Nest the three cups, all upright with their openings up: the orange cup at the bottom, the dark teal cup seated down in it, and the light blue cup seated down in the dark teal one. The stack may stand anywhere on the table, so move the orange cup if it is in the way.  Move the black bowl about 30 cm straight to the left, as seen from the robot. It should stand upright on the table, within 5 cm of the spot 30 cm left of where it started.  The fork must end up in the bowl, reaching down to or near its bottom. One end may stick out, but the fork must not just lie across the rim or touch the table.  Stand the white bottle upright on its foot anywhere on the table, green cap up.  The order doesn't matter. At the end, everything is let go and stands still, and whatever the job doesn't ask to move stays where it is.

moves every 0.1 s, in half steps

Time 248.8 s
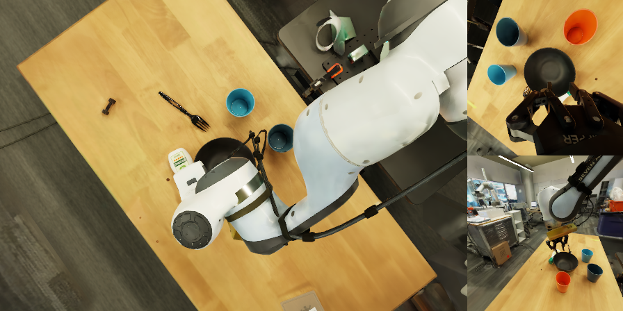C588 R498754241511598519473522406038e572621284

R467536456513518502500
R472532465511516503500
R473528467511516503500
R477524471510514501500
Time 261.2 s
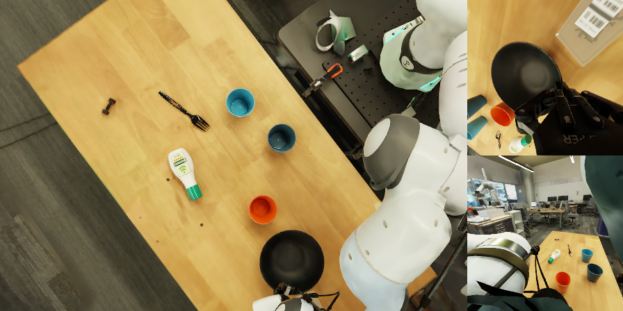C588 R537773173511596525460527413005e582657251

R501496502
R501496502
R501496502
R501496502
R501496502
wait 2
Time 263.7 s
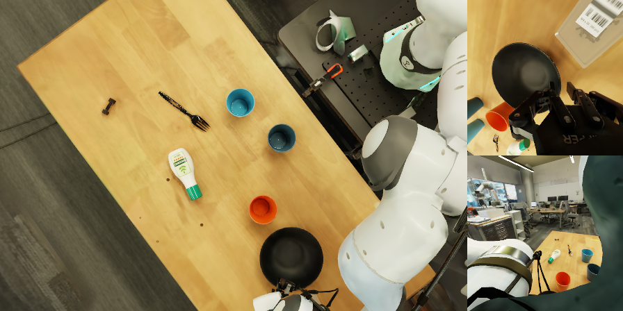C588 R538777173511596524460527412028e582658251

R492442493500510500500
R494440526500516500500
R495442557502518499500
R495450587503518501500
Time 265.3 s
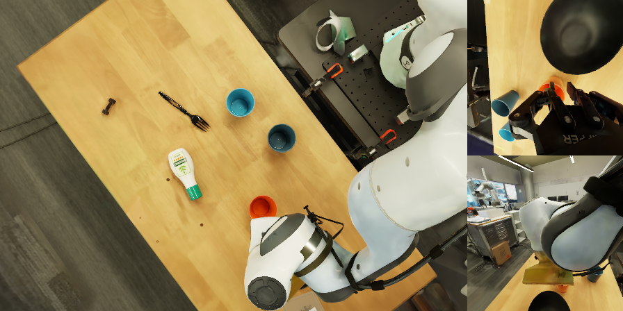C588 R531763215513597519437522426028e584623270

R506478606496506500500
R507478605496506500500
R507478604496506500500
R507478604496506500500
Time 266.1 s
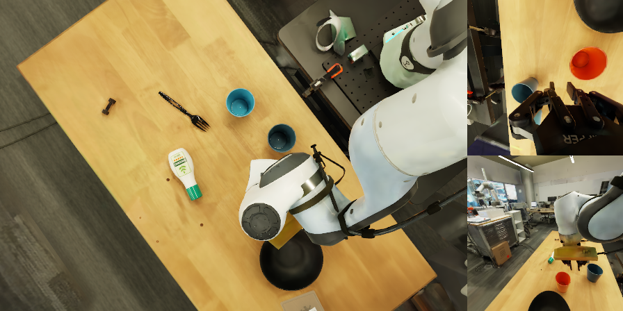C588 R529761243514598516429521433028e586612284

R506480599494506501500
R506480595494506501500
R508482585494506501500
R509482570496504500500
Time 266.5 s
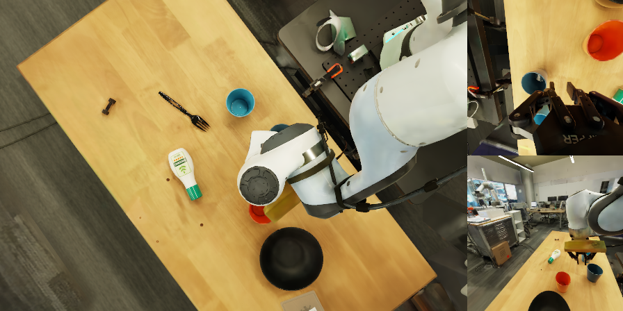C588 R529760257514598514425519436028e587608290

R508486557496506500500
R510488547496508502500
R509490536495508503500
R508498527496506502500
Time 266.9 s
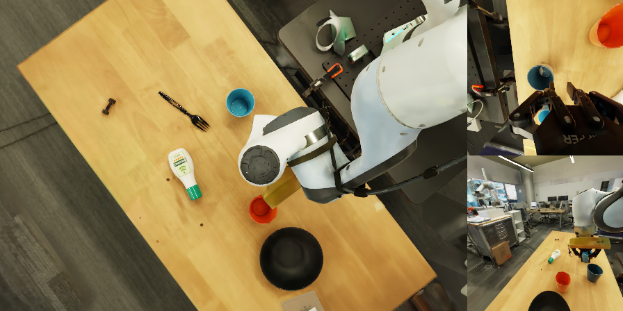C588 R529759263514598512422518440028e588606293

R511504519496504500500
R509508513496504500500
R508512511
R507514512498502501500
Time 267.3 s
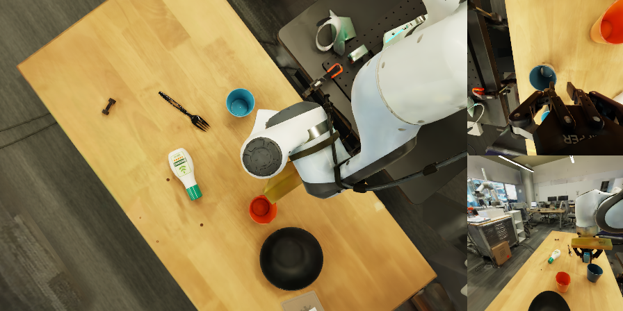C588 R530760265514599510420517442028e588606294

R506516511
R503514510
R501510506
R500508504
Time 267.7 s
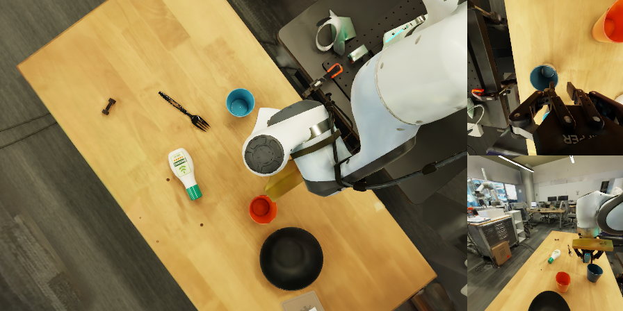C588 R531761266513599510420517443028e587606294

R500506504
R500506504
R500506504
R499504503
R501504502
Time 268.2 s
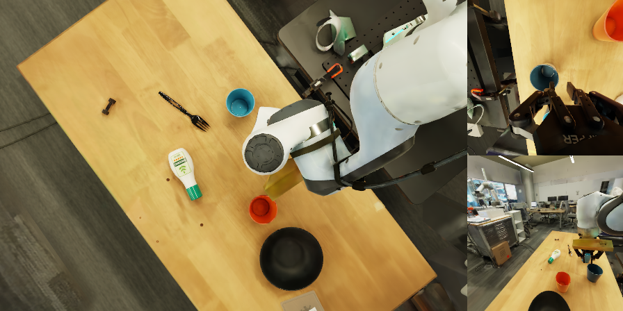C588 R530762266513599510420517443028e587606293

hold
hold
hold
hold
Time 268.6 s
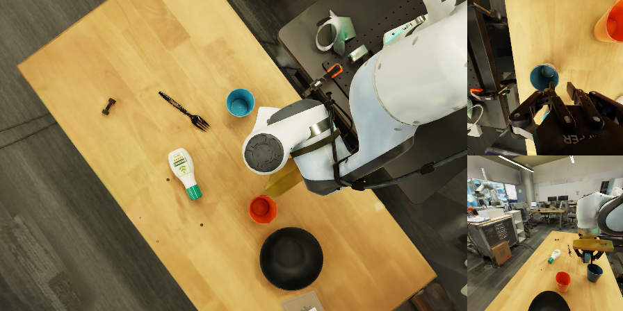C588 R531762266513599510420517442028e587607293

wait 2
R502516499
R501532497
R504552500500502500500
R505566502
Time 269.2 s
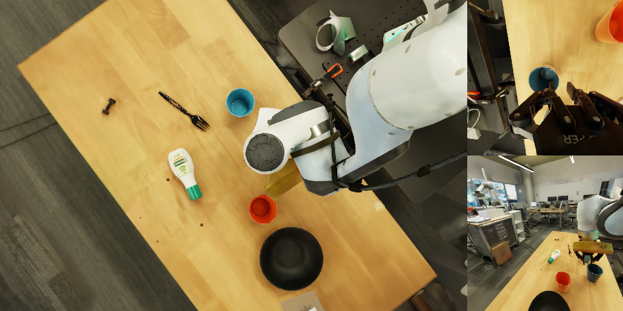C588 R531766266513599509420516442028e585608291

R505562504
R502552504
R498534501
R494518497
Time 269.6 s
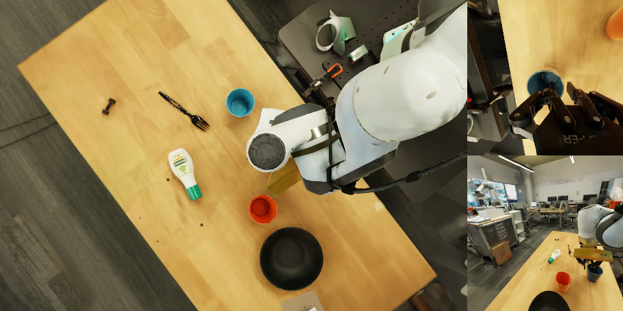C588 R533773267514599510420517443028e581612287

R490506494500500500472
R490500494498500501472
R490496494498500501474
R492492493500500500484
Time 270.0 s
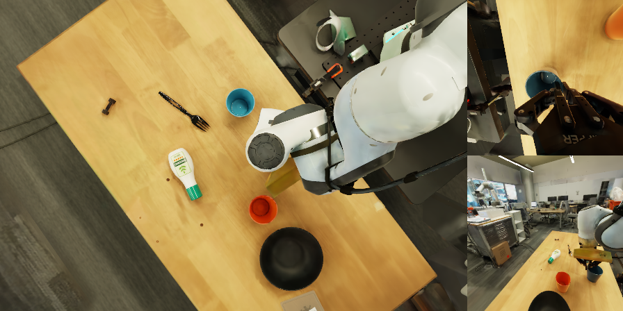C588 R532774267513599509420516443006e581613287

R493492495500500500493
R495494496
R498476496
R498456496
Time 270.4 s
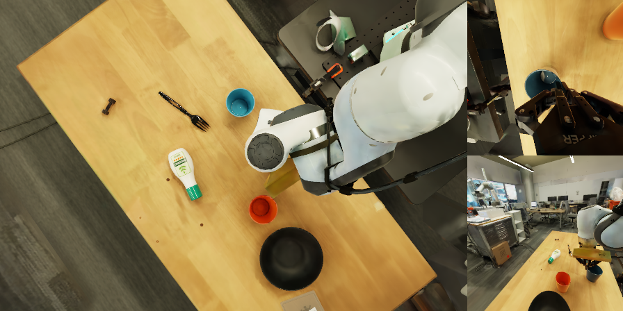C588 R532774266513599509420515443004e581612287

R496436480
R493420467
R491414450
R490414440
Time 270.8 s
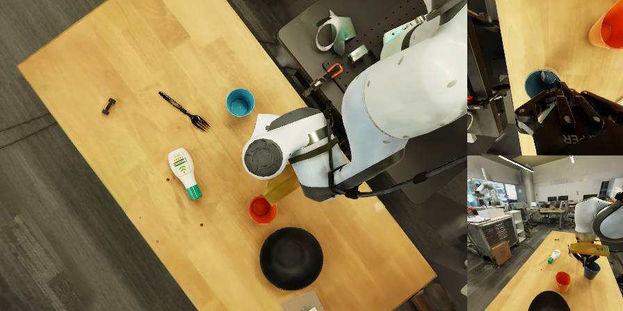C588 R530765260512599507420514442004e584609290

R490422435
R487428434505502497497
R485432435508502498497
R481436435508502498497
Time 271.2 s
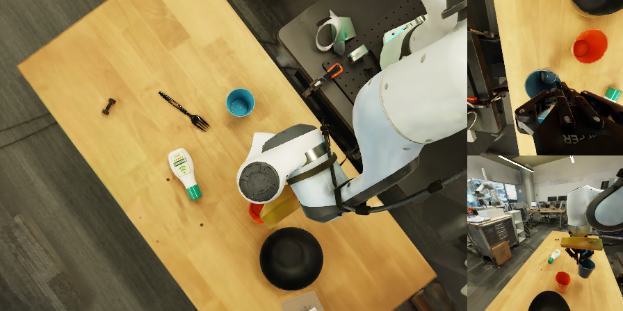C588 R527756249513599506420514441004e588607290

R479442432508502498497
R479446429508502498497
R478458426509502500497
R477470424509504500497
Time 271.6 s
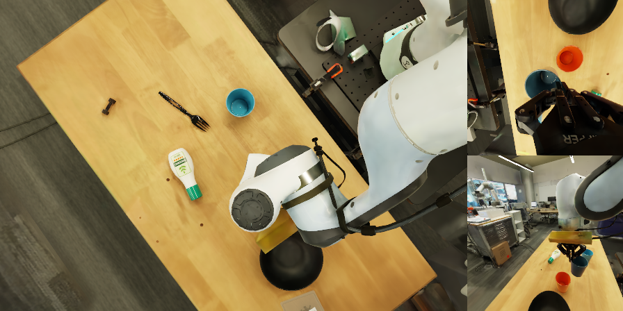C588 R525749238513599505421514441004e589607289

R482484446511504499497
R482496451511504499497
R482500455511504499497
R483500457509504500497
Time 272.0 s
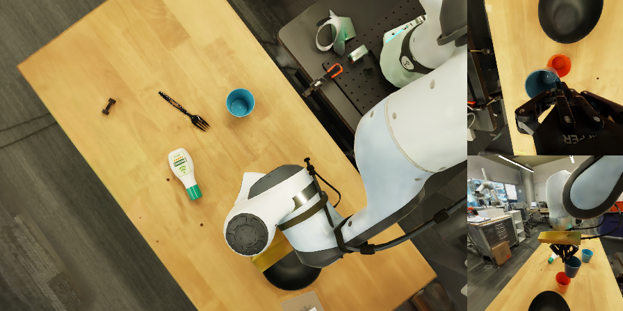C588 R522747229513599506421514441004e587610285

R486500462509504500497
R489500467509504500497
R492500473508504498497
R494500476508504498497
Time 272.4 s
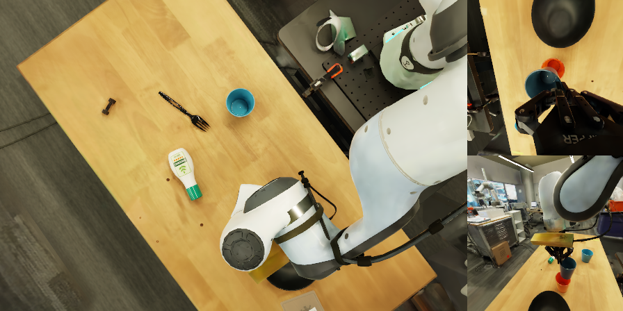C588 R520748224513599506421514441004e586613282

R494498481508504498497
R496498480508504498497
R496498480508504498497
R497498481506504499497
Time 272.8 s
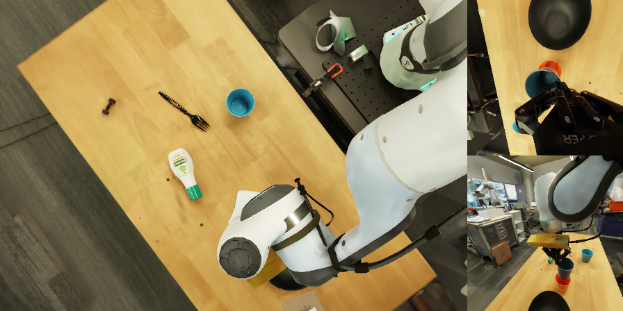C588 R519749221513599507421514440004e585615280

R498498488506506499497
R501496493506506499497
R503494496506506499497
R504494498506506499497
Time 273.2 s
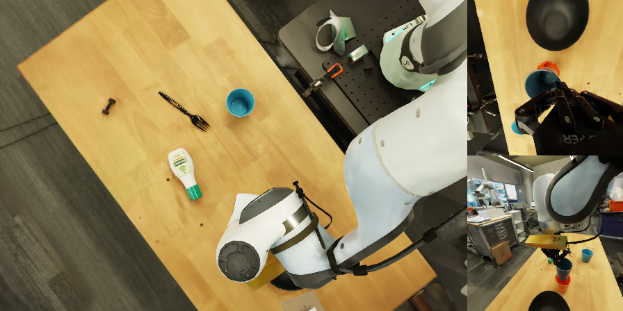C588 R519749220513599507421514440004e584615279

R504492498506504499497
R504492498506504499497
R502494499506504499497
hold
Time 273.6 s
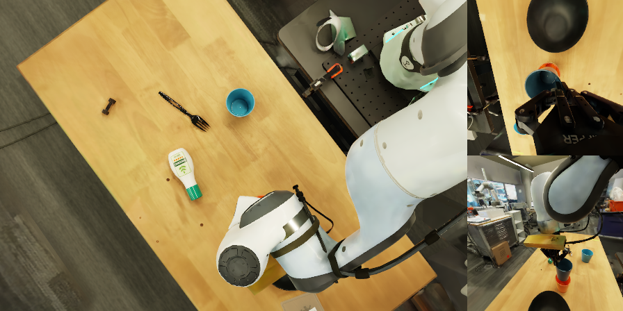C588 R520748219514599508420516442004e585615279

R496500505
R494502506
R496502505
R497500504
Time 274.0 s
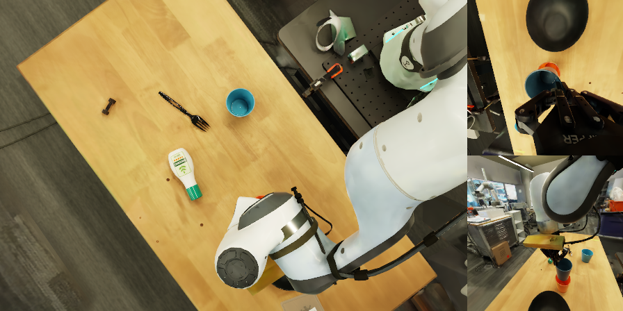C588 R519748219514599509420517443004e585616278

hold
hold
hold
hold
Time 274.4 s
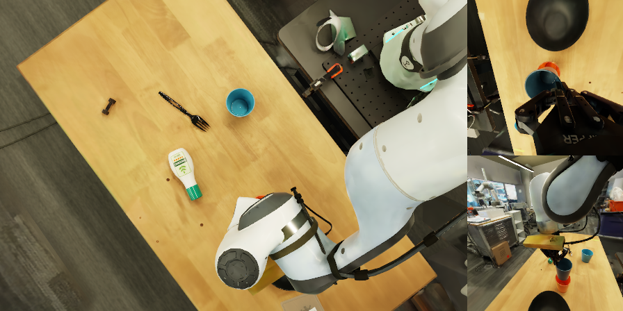C588 R519748219513599510420517443004e584616278

hold
R500514500
R500530500
R498556496
R496576493
R493588488
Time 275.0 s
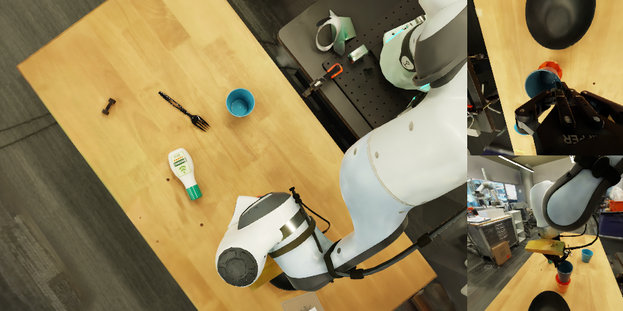C588 R520753221514598512420518443004e584618276

R492592481
R493578479494500501497
R493562479493500499497
R494546481491500500497
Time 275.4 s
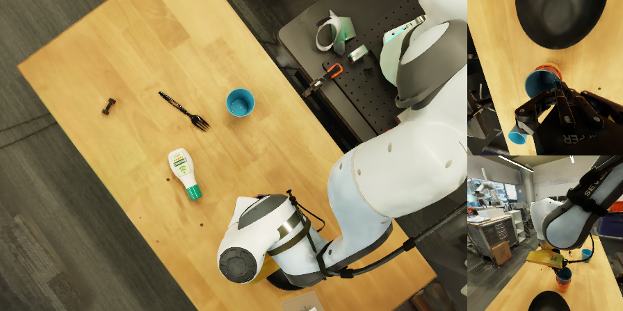C588 R519765221513598514420519443004e581624271

R494536481490502499497
R495526482490502499497
R496518484490500499497
R496512484490500499497
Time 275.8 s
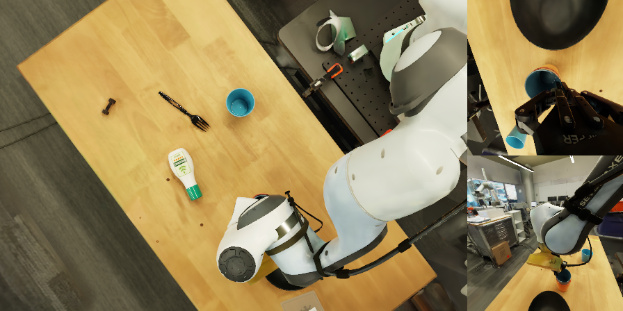C588 R519768220513598514420519443004e580627270

R497510486490500499497
R497508486490500499523
R497510486490500499523
R498490492493500499521
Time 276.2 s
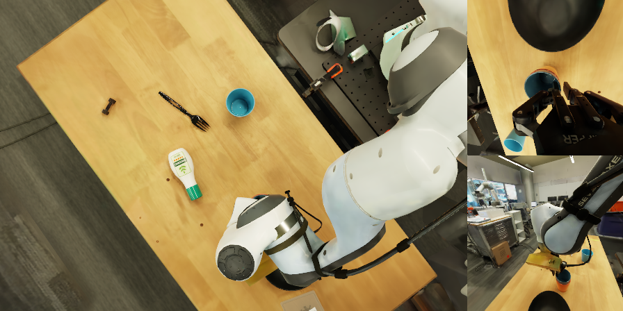C588 R519769219514598511420518443018e579627270

R498468496496498500512
R497452515
R495438532
R493438563
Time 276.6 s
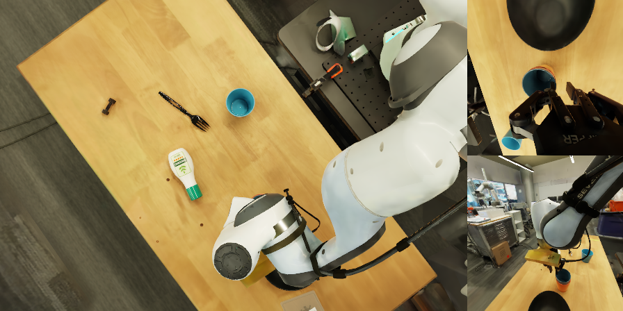C588 R516765219512599509420515443026e579625272

R495442591
R498452608
R500458616
R500466616
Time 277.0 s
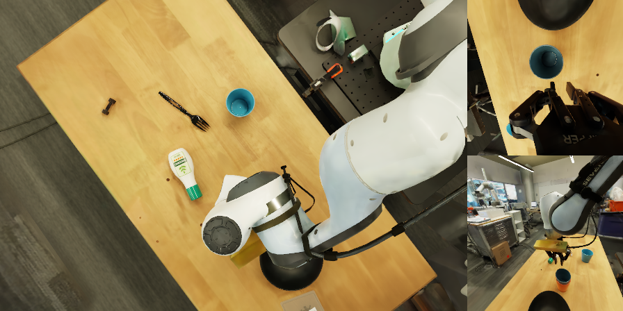C588 R512760231513599508419516443026e579620278

R499472615
R497476611
R496480609
R495484608
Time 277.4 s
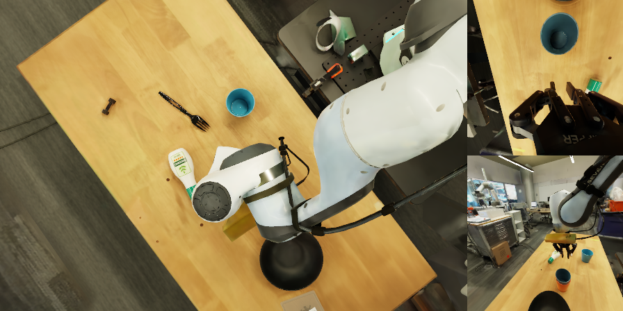C588 R509758244514599509419517443026e579616283

R494488606
R494488606501498502504
R493490604
R493490604501496502505
